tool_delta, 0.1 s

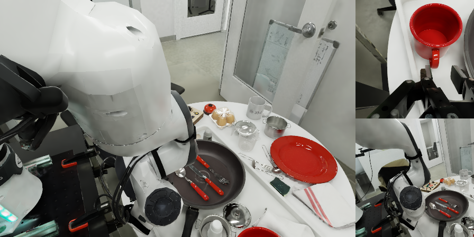R -90 648 423, -19 77 61, 96 1 29, 33. Camera 751, 0 64 77, 100 0 0

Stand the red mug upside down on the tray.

R499500528499500500501
